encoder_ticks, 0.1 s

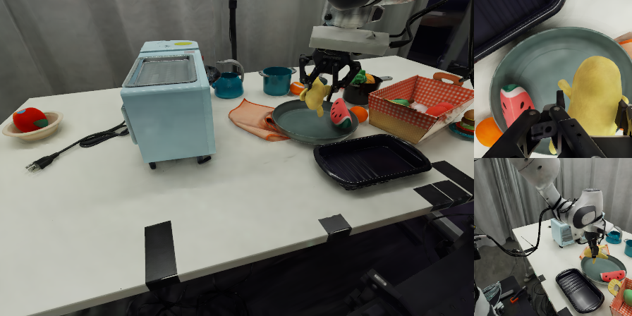R joints -11 12 6 -129 -1 151 34, 580 -46 130, 15 1 -99, 62 78 10, 49. Camera 140 373 377, 73 -30 -61, -41 -91 -3
1923,2190,2118,582,2040,3762,2439,49

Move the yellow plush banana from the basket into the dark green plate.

1938,2231,2108,607,2009,3784,2474,9
